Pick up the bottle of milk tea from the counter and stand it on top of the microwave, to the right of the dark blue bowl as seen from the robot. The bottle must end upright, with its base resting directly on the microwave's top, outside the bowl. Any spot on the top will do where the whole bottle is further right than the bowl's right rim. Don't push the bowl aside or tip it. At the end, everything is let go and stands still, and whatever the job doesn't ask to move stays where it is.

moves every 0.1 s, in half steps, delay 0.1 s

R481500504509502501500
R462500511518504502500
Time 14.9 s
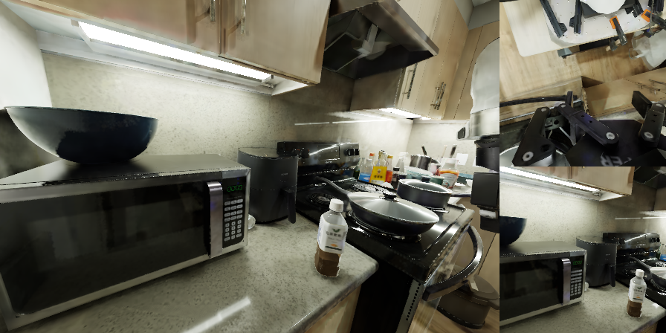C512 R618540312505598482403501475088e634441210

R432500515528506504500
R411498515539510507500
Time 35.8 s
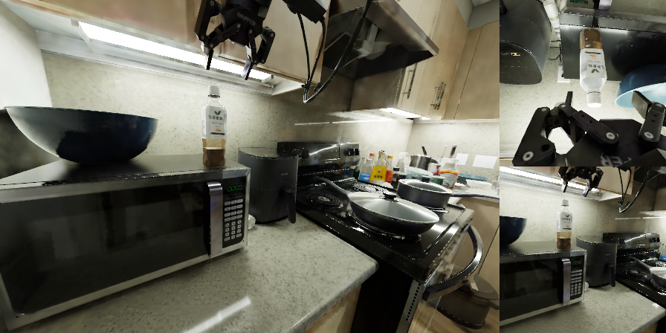C512 R483471348464576554417500444088e606436248

hold
hold
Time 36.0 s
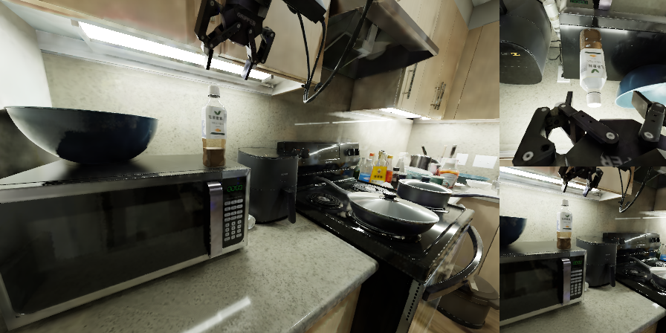C512 R483471348464576554417500444088e606436248

hold
hold
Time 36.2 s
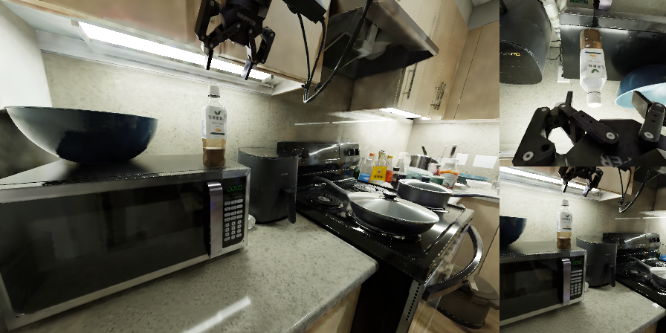C512 R483471348464576554417500444088e606436248

hold
hold
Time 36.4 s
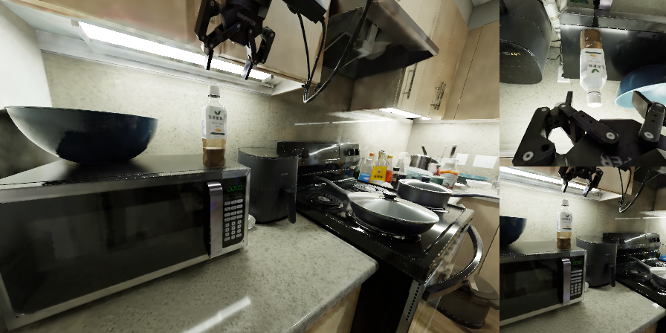C512 R483471348464576554417500444088e606436248

hold
hold
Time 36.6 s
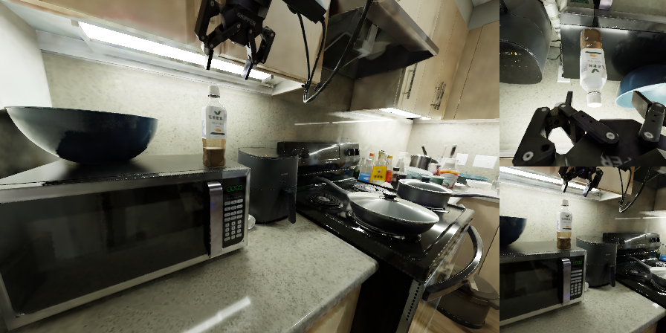C512 R483471348464576554417501444088e606436248

done
